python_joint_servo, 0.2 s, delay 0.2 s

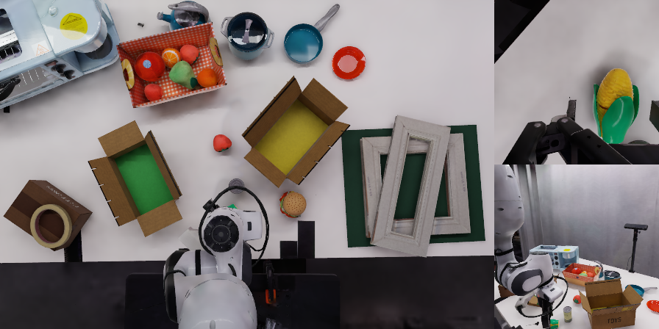R joints 2 15 0 -162 -1 178 47, 351 15 41, 0 0 -100, 69 73 0, 75. Camera 441 -23 1165, 6 -2 -100, 0 -100 2
arm.servo_j([0.035, 0.265, 0.000, -2.829, -0.026, 3.105, 0.828])
arm.gripper.move(0.075)

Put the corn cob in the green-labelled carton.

arm.servo_j([0.044, 0.342, -0.002, -2.785, -0.017, 3.133, 0.844])
arm.gripper.move(0.034)
